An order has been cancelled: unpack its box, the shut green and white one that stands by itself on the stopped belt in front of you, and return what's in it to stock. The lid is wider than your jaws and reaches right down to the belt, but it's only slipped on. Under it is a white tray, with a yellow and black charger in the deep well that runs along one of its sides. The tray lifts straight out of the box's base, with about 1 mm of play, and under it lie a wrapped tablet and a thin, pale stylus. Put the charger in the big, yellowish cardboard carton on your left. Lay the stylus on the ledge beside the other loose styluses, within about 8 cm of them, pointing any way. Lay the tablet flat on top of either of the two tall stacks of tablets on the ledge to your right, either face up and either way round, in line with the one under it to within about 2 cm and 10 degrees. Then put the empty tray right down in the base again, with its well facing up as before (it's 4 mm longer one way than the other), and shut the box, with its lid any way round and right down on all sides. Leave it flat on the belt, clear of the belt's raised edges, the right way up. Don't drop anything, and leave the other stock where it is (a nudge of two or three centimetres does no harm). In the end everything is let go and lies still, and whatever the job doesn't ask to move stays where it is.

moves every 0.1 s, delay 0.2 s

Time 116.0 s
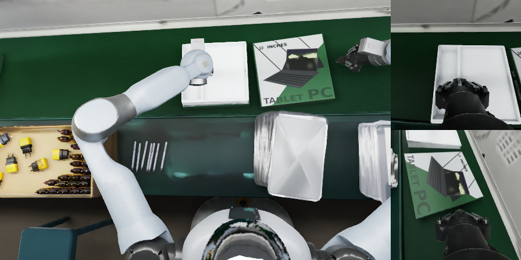C575 R600783380464588532525476594000e628683272 L474783376494594534600506501012e418673295

L499507499501500497490
L498506499e490512496
L498506499502499498490e490512496
L499507499502500497490
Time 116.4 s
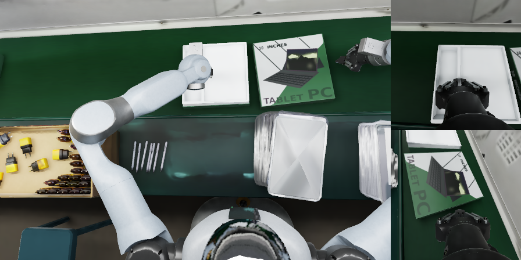C575 R600783380464588532525476594000e628683272 L474785376497593536600503501012e415675294

L498506498
L498503499
hold
L499501499
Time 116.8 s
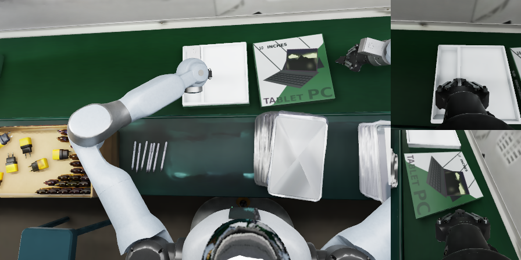C575 R600783380464588532525476594000e628683272 L474787375499593538600500501012e413678293

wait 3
L499504500
L499506500
L499507500
L500506501
L500507501
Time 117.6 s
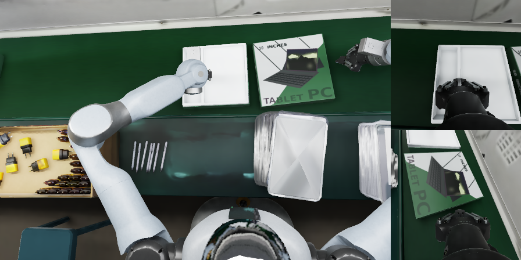C575 R600783380464588532525476594000e628683272 L474788375500593538600500501012e413679293

L500506501
L500503501
hold
L500500501501499500521
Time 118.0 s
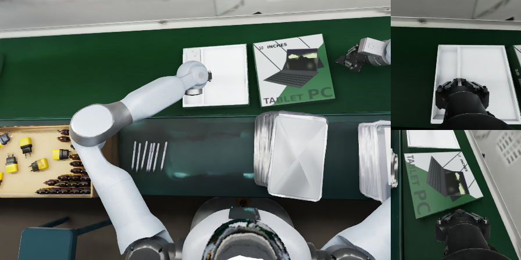C575 R600783380464588532525476594000e628683272 L474791375500593538600500501012e413680293

L500500501501499500521
L500501500500500500518
L503501499499501499506
L503501499
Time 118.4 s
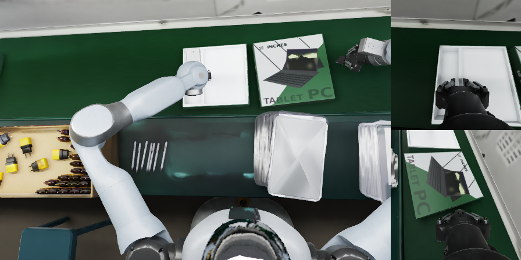C575 R600783380464588532525476594000e628683272 L473791375498592538600501502026e413680293

L503501499
L503501499
L503500499
L503500499
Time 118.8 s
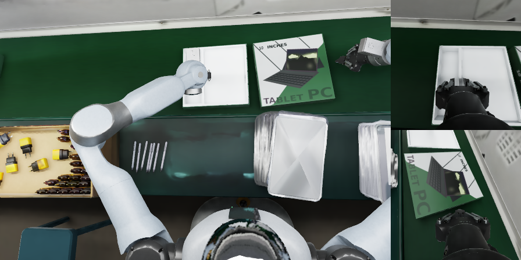C575 R600783380464588532525476594000e628683272 L473791376499593538600501501030e413679293

L503501499
L503501499
L503501499
L503501498
L503500498
L503501499
L503501499
L503501498
L503501498
L503501499
L503501499
L508481498501503500500
L512462498501506500500
L518466500503511499540
L519481502504515499540
L520496496503518500540
L520496499503517500522
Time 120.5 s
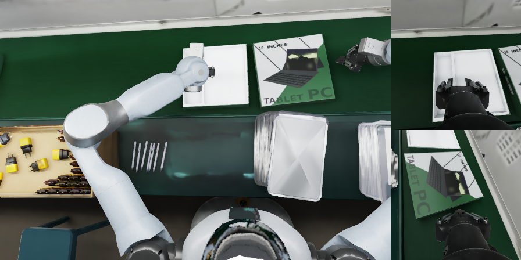C575 R600783380464588532525476594000e628683272 L478781376503592540600500492041e412675292

L519497499503517500510e507487502
L520496500504517500500e510483503
L519495501504517501500
L520496500504517500500
